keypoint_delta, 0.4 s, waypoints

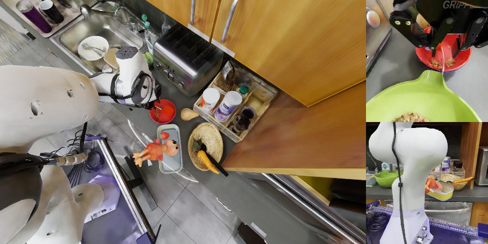R -130 721 312, 12 99 -8, -47 -1 -88, 36. Camera 806, 1 96 29, 100 -1 0

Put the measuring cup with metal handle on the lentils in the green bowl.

R503529494502501506498501498
